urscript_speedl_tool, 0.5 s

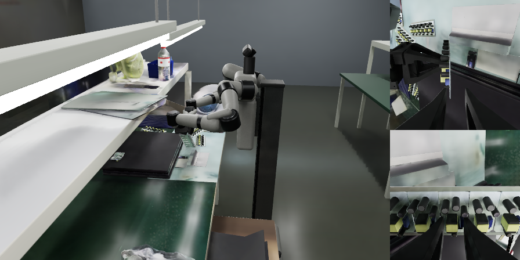R -47 724 1855, -6 71 -70, -18 -70 -69, 21. L -54 648 1748, 18 74 65, -5 66 -75, 20. Camera 855, 0 34 94, 100 0 0

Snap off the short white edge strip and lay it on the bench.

speedl(in_tool([-0.007, 0.011, 0.008, -0.03, 0.00, 0.02]), a=5) # right
rq_move(255) # right
speedl(in_tool([-0.001, -0.002, 0.006, 0.00, 0.00, 0.00]), a=5) # left
rq_move(196) # left
